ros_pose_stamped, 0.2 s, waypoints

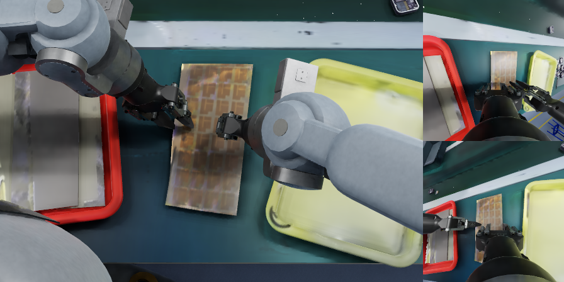R 390 -123 28, 26 34 -90, 21 -93 -29, 43. L 371 -38 25, 9 -41 -91, 22 -88 42, 32. Camera 75 -192 841, 33 11 -94, 34 -94 1
right_pose: {position: {x: 0.3897, y: -0.1234, z: 0.0276}, orientation: {x: -0.972, y: -0.085, z: -0.149, w: 0.162}}
right_gripper: {position: 0.0429}
left_pose: {position: {x: 0.3706, y: -0.0378, z: 0.0249}, orientation: {x: 0.970, y: 0.119, z: 0.023, w: 0.212}}
left_gripper: {position: 0.0322}

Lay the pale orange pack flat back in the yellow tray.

right_pose: {position: {x: 0.3852, y: -0.1139, z: 0.0614}, orientation: {x: -0.970, y: -0.091, z: -0.147, w: 0.173}}
right_gripper: {position: 0.0421}
left_pose: {position: {x: 0.3723, y: -0.0463, z: 0.0631}, orientation: {x: 0.968, y: 0.114, z: 0.026, w: 0.223}}
left_gripper: {position: 0.0308}
